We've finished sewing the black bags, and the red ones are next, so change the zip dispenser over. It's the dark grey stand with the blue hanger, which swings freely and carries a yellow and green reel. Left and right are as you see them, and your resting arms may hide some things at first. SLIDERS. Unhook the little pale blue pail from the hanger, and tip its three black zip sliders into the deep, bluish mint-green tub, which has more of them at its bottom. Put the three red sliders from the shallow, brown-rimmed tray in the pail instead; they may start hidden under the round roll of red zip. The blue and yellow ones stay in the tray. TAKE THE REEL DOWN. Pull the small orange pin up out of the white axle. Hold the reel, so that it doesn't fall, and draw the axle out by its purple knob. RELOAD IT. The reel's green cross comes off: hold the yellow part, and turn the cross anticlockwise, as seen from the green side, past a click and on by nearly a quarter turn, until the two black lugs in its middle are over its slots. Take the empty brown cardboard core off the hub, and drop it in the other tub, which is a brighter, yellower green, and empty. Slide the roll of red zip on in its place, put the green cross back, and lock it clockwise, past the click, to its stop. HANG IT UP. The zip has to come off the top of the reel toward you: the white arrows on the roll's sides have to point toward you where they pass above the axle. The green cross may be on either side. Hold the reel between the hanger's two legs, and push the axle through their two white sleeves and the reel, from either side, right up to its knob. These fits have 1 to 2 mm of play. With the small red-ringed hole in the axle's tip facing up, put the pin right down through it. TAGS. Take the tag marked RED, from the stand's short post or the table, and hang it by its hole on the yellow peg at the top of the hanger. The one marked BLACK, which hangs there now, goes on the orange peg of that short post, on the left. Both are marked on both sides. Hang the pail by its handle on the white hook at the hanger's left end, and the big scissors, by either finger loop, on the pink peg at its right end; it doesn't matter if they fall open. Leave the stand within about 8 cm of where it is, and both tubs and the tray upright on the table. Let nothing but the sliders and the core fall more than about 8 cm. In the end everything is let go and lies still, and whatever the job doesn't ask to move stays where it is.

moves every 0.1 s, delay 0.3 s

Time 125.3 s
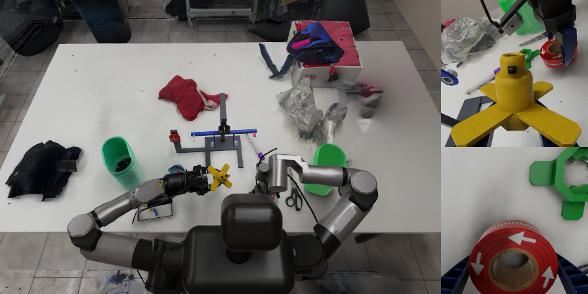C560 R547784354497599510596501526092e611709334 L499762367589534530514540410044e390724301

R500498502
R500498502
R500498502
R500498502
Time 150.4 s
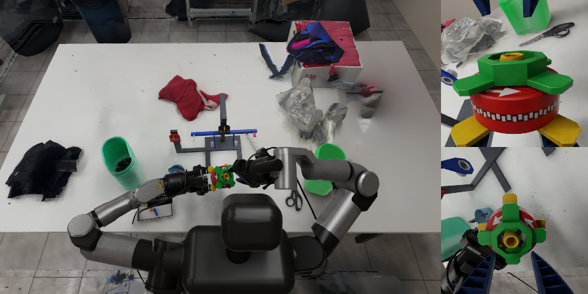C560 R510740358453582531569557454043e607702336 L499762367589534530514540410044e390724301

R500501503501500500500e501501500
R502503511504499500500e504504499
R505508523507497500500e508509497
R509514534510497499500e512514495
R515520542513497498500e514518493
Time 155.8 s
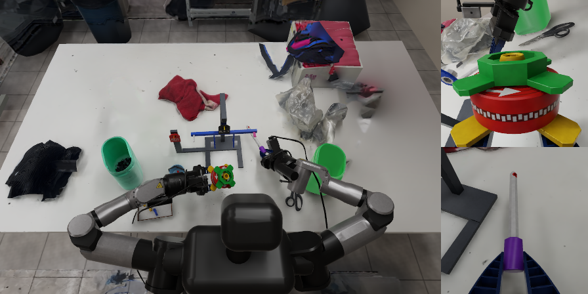C560 R549776406466561572590500543022e626722318 L499762367589534529514540410044e390724301

L510497510508497497490e502507507
L511496511510497497490e503507509
L512495513512495497490e504507510
L513494513513494497490e505508512
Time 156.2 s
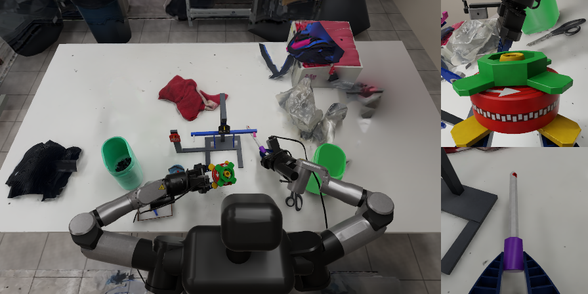C560 R549776406466561572590500543022e626722318 L500761371588530536518548414044e390725303

L513495512514494498490e506508513
L512495512515494500490e507508515
L511495511515493500490e508508516
L509495510515492501490e509507517
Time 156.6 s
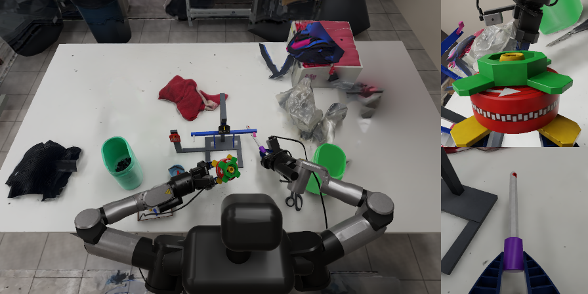C560 R549776406466561572590500543022e626722318 L504759377586520548527562426044e392728307

L508496508515492503490e510506517
L506497506514491503490e511505518
L504497504514491504490e512504519
L502498502514491506490e512502518
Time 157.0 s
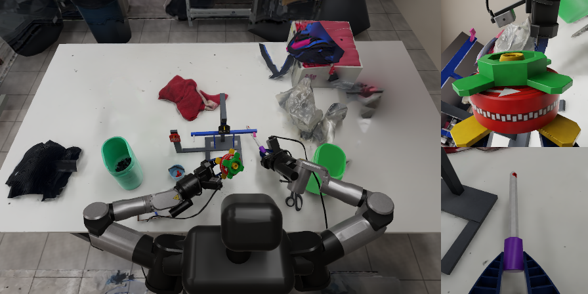C560 R549776406466561572590500543022e626722318 L507757383579509561532578446044e395731313

L499498502514491508490e513501518
L497499500513491508490e513500518
L495499498513491508490e514499517
L494499497512491509490e513498516
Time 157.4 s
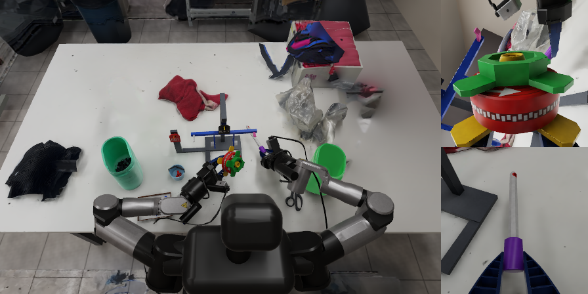C560 R549776406466561572590500543022e626722318 L507756386568502573532589469044e399732320

L492498497511491510490e513496515
L491498496510492509490e512495513
L490498496509493509490e510495511
L491498496507494508490e509495509
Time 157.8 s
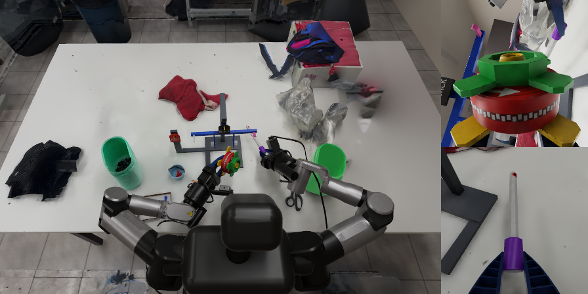C560 R549776406466561572590500543022e626722318 L503756386557496582522597490044e404732326

L492497497506495507490e508495508
L493497497505496506490e507496507
L495497497504497504490e505498505
L498498497503498502490e504499504
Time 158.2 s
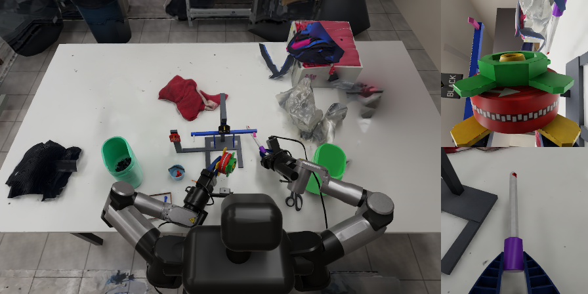C560 R549776406466561572590500543022e626722318 L498755386548493588510600503044e408730331

L500499498e502500502
hold
hold
hold
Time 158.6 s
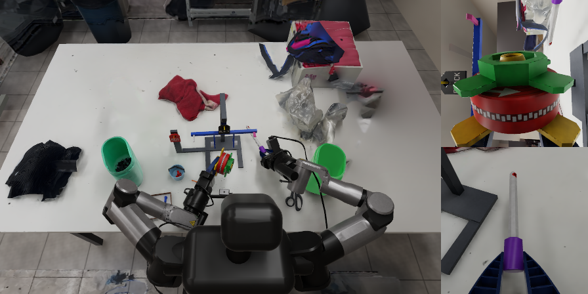C560 R549776406466561572590500543022e626722318 L496755385544491589504600508044e410730333

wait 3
L500499506499495500490
L500499512497490501490
L501498512497490500490
L501497512498490500490e512521505
L500499515498488500490e515526505
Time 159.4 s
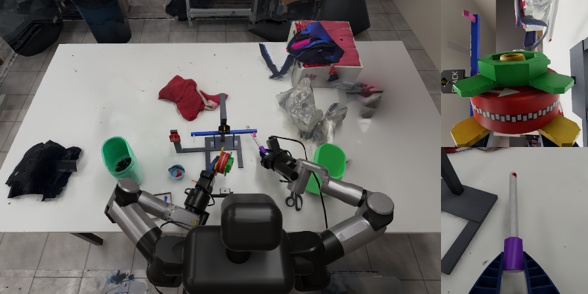C560 R549776406466561572590500543022e626722318 L495755387539493592503600507044e412731334

L498501513497489499490
L499501512497490499490
L498500512498490500490
L500499512498491500490e515521502
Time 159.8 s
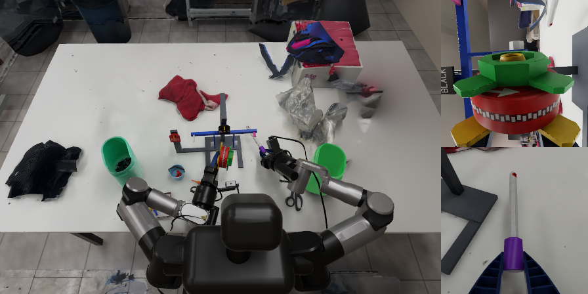C560 R549776406466561572590500543022e626722318 L496754392525496597501600504044e419738338

L500499508499494500490e506522496
L499503507499496499490
L499502508500497499490
L499501509500497500490
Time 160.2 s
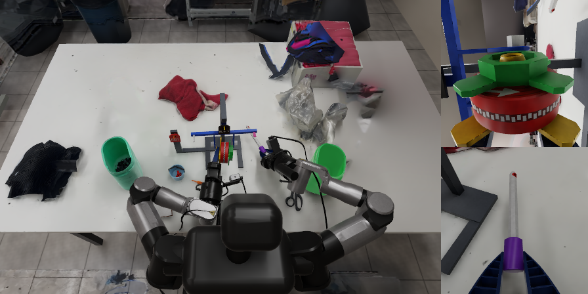C560 R549776406466561572590500543022e626722318 L495754396513499599500600501044e425743340

L499501508499497500490e503516495
L500500507499497500490e503520493
L499502507499497499490
L499501506500497499490
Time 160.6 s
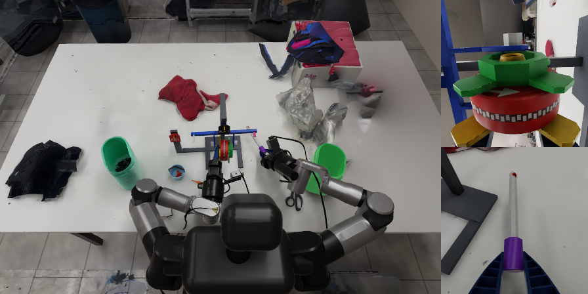C560 R549776406466561572590500543022e626722318 L495754399509499600500600501044e427747340

L499501504
L500501503e500514493
L500500504e499517491
L498502505
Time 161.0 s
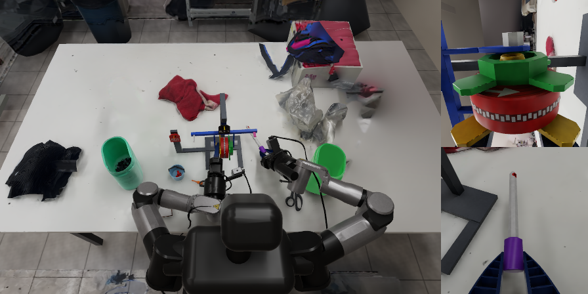C560 R549776406466561572590500543022e626722318 L495754401505500600501600500044e428752338

L498501505
L499501505500499500490
L499502505e502513493
L500501504e502516492
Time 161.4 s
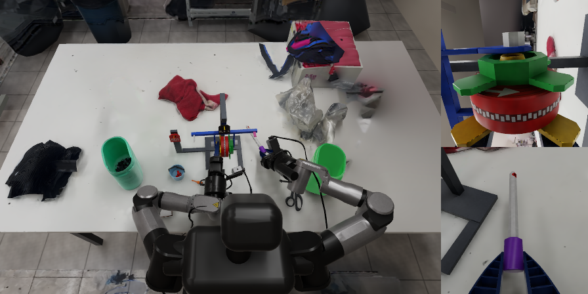C560 R549776406466561572590500543022e626722318 L495754403505499600501600501044e428756336

L498503504499498500490
L499501504
L500501504
L500500505e502509495
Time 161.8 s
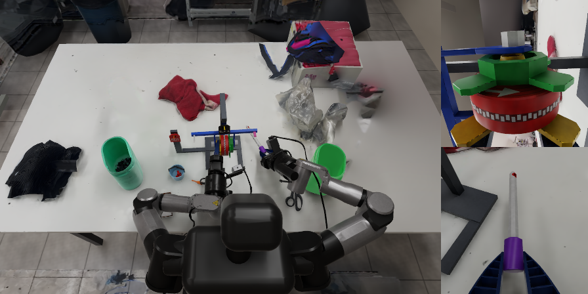C560 R549776406466561572590500543022e626722318 L495754404504499600501600501044e428759335

L500500504e502512493
L498502502
L499502501
hold
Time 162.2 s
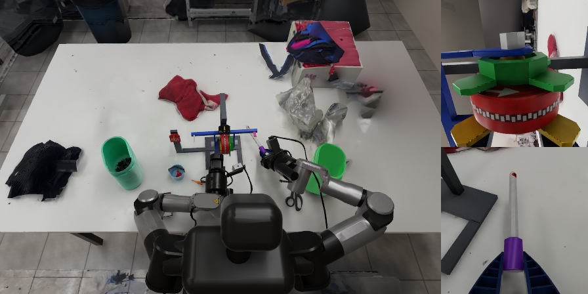C560 R549776406466561572590500543022e626722318 L495754406503499600500600501044e429760334

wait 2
R500499499e500498499
R499497498499499502490e501492497
R500494498498497504490e503484494
R503488501498497506490e504477491
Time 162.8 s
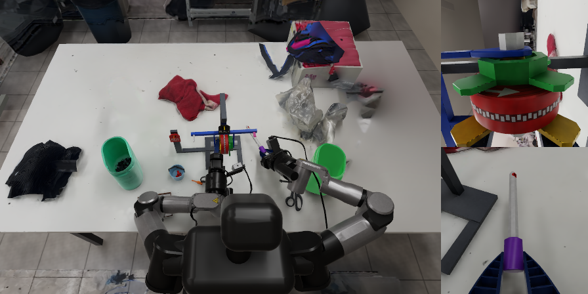C560 R549776406466561572590500543022e626721317 L495754406503499600501600501044e429762333

R508479505499498508490e504473487
R512470508502499511490e504471483
R518461513504502513490e504472480
R523455515506505513490e504475478
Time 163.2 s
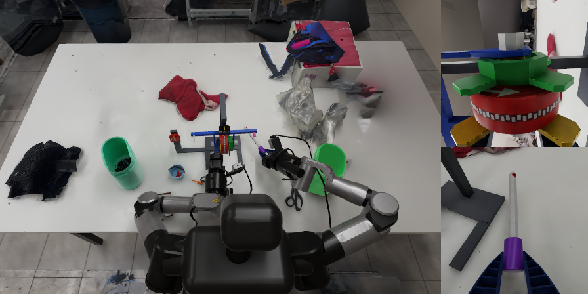C560 R548773405458560568588508547022e627715315 L495754406503500600501600500044e429762333

R526449518508506514490e503479478
R526451516508506513490e503484479
R525459514508507510490e502489483
R517474508506505506490e501493489
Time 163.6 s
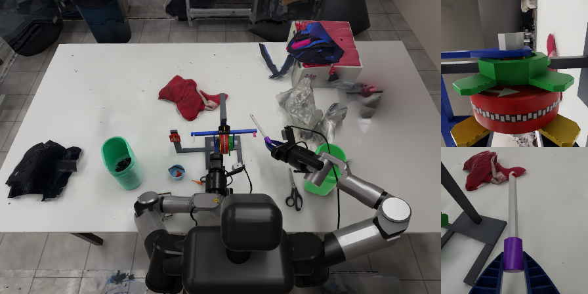C560 R553757409449547572586523546022e629705307 L495754406503500600501600500044e429762333

R508490503502502502490e500497495
R503497501
R502498501
R502499501
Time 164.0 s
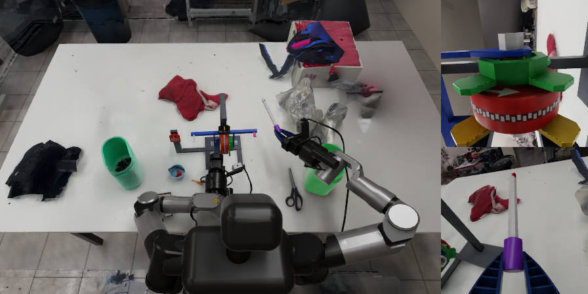C560 R561744413449534579585530542022e630701302 L495754406503500600501600500044e429762333

R502499501
hold
hold
hold
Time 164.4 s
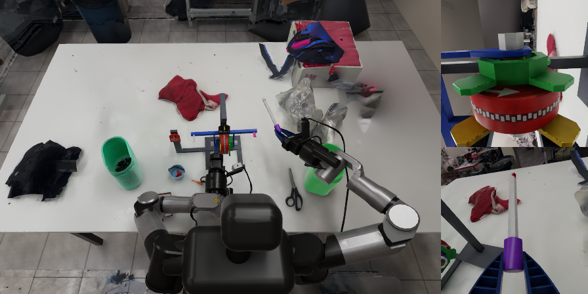C560 R561743414449534579585530542022e630701302 L495754406503500600501600500044e429762333

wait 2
R500498502501500500490e500500501
R501492508504499500490e500501503
R502484515509499500490e499502506
R503476520512498500490e499503509
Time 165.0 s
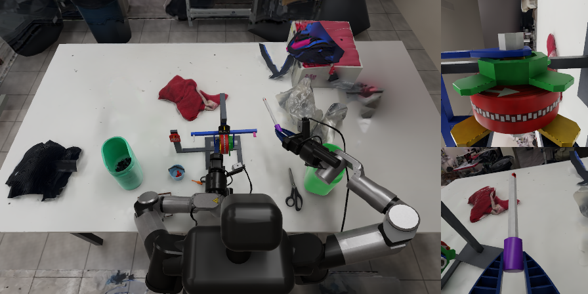C560 R561743414449534579586530542022e630701302 L495754406503500600501600500044e429762333

R502470523515497500490e498504511
R501465525518496499490e497505514
R499464523519494498490e496506516
R496464519519491497490e495506518
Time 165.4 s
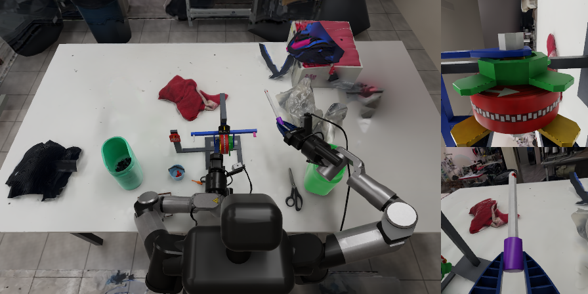C560 R562735420448523582585524548022e629701304 L495754406503500600501600500044e429762333

R492468514520489495490e494506519
R488474509519488493490e493506520
R484484502517486491490e491506521
R482494496515483489490e490506521
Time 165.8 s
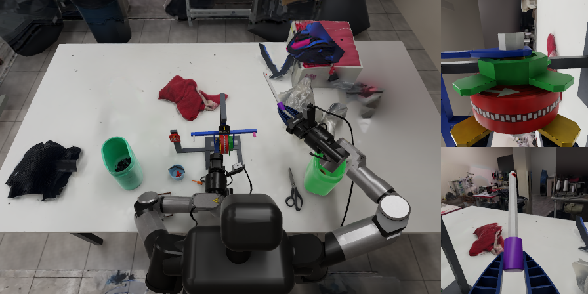C560 R561720428439502579579506561022e628703310 L495754406503500600501600500044e429762333

R482507492512482486490e489506522
R483518489509482484490e488506521
R486528485505482483490e488505520
R490538483501482482490e487504519
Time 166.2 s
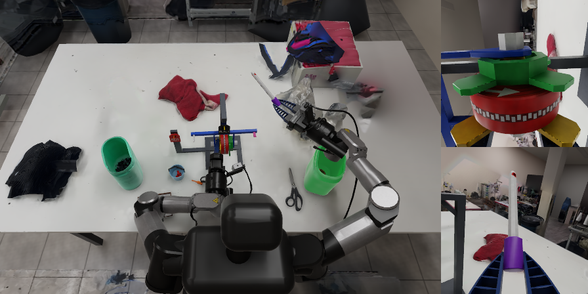C560 R554715428422494563562479575022e624706318 L495754406503500600501600500044e429762333

R496543482498484481490e487504518
R503546481496485480490e487503516
R509545480494487481490e487503515
R513543482493489482490e488503514
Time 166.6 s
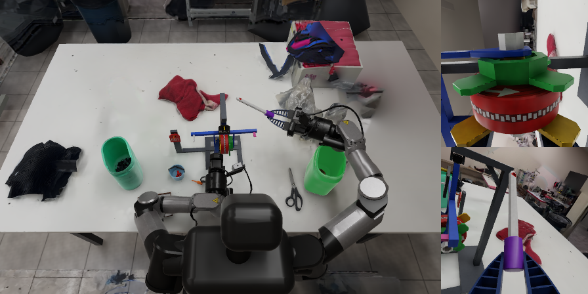C560 R550728420409513540533462586022e619708326 L495754406503500600501600500044e429762333

R515538483492491484490e489502512
R515531485492493486490e490502510
R514525487493495488490e492501508
R510516491495497492490e494500505
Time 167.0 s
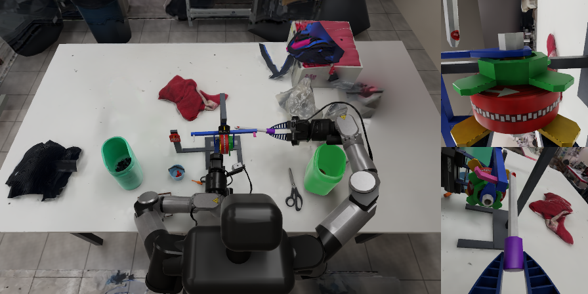C560 R554747412411541521505464593022e614709332 L495754406503500600501600500044e429762333

R506509495497498496490e497500503
R502504498e498501502
R500502499
R499501499
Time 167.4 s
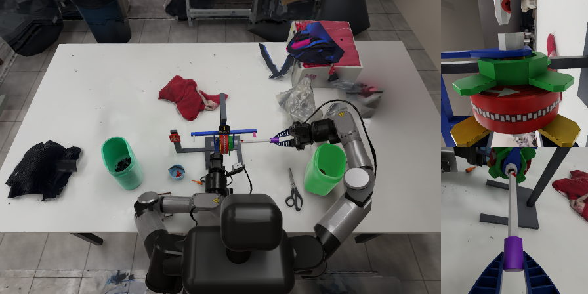C560 R560756407417555512495472596022e611709334 L495754406503500600501600500044e429762333

R499501499
R499501499
R499501499
hold
R497501499500501499490
R495500499
R490498499
R487499500
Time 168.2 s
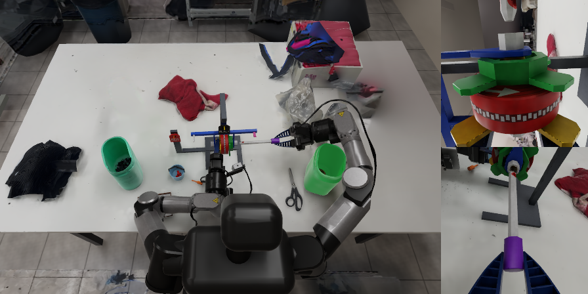C560 R560757407418556511494473596022e611709335 L495754406503500600501600500044e429762333

R485500499
R491500499
R493500499
R493500500
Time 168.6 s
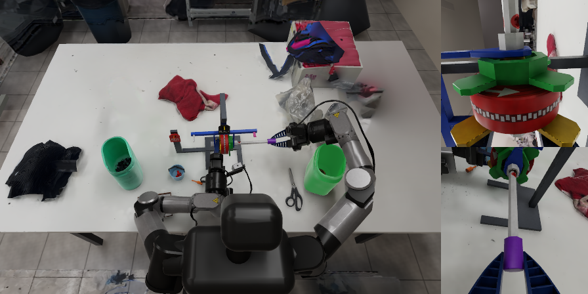C560 R556757407418556512495472596022e612708334 L495754406503500600501600500044e429762333

R489500500502500500490
R487500500503500500490
R486500499504500500490
R491499499503500500490
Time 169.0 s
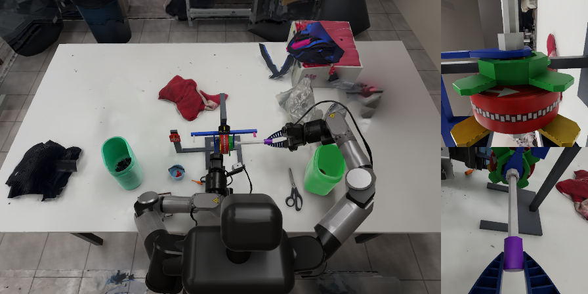C560 R552757407418556512495472596022e612707333 L495754406503500600501600500044e429762333

R492498499504500500490
R490498500506500500490
R488499499506500500490
R490499499506500500490
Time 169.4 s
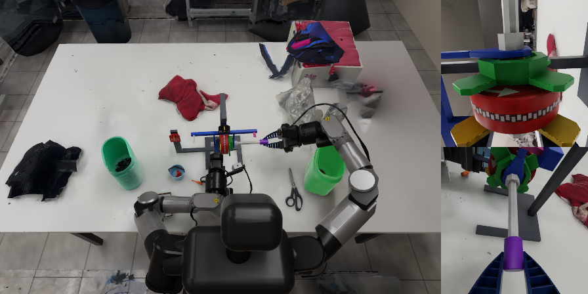C560 R548757407418555515495468594022e614706331 L495754406503500600501600500044e429762333

R492499499505500500490
R493500499504500501490
R494500500503500501490
R494500499503500500490
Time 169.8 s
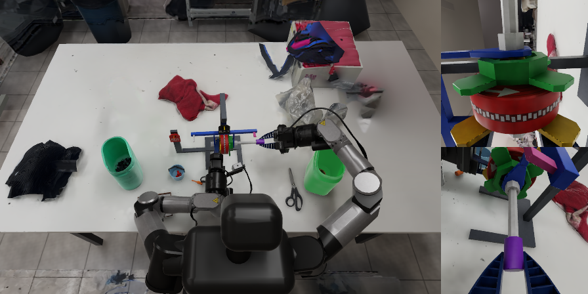C560 R543757407418554520495460591022e616706329 L495754406503499600501600500044e429762333

R494499500504500500490
R495499499503500500490
R496499499502500500490
R496499500503500500490
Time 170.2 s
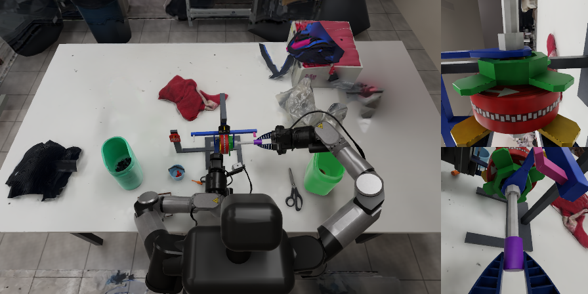C560 R541757407418552522496455589022e617705328 L495754406503499600501600500044e429762333

R495499500
R495500499502500500490
R496500500503500500490
R496500500
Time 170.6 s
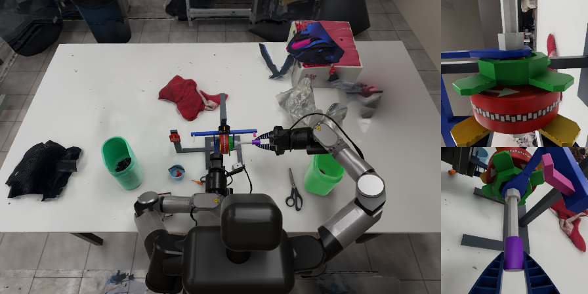C560 R539757407418551524496452587022e617705327 L495754406503499600501600500044e429762333

R496500500502500501490
R496500500503500501490
R496500499
R496499499502500500490
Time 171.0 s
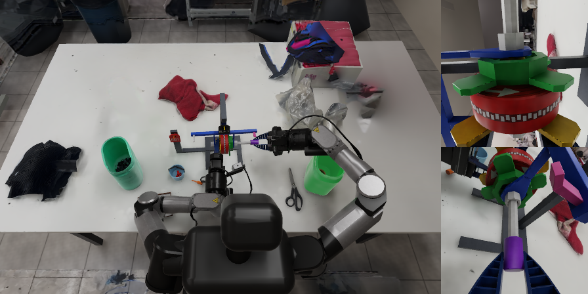C560 R537757407418550526495449586022e618705327 L495754406503499600501600500044e429762333

R496499499
R498499500
hold
hold
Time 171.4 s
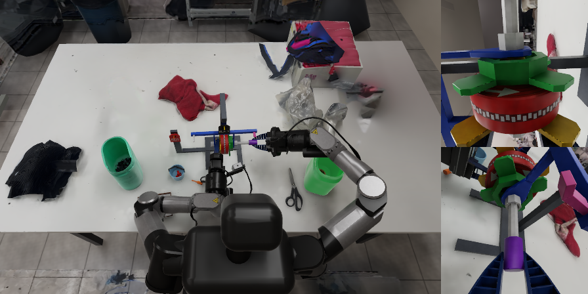C560 R536757407417549528496446584022e618706326 L495754406503499600501600500044e429762333

hold
R499499500501500500490
R498499500502500499490
R497499499502501499490
R496499499502501500490
R496500500503500500490
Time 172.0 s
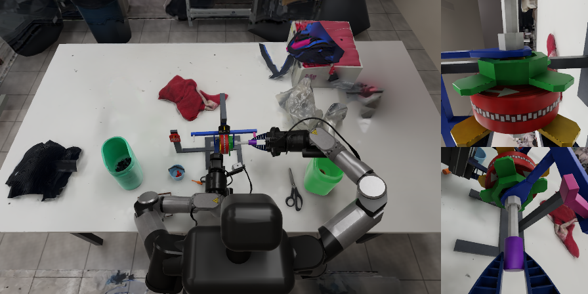C560 R535757407417549528496445583022e618706326 L495754406503500600501600500044e429762333

R496500500503500500490
R497500500
R497500500502501500490
R497500500503501500490
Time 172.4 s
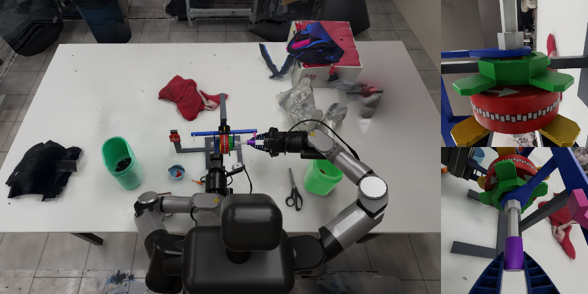C560 R533756406418548530496442581022e619705325 L495754406503500600501600500044e429762333

R496500500503500500490
R496500500
R496500500503500500490
R495500500503500500490
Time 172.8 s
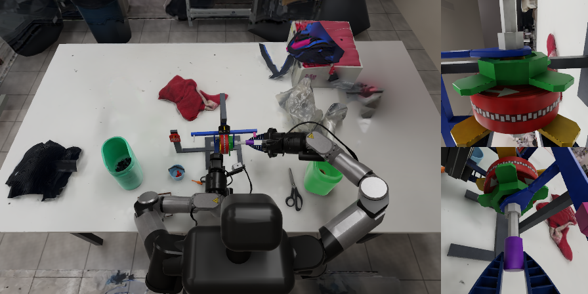C560 R532756406418547532496440580022e619705325 L495754406503500600501600500044e429762333

R496500500502500500490
R496500500503501500490
R496500500503501500490
R496500500502500500490
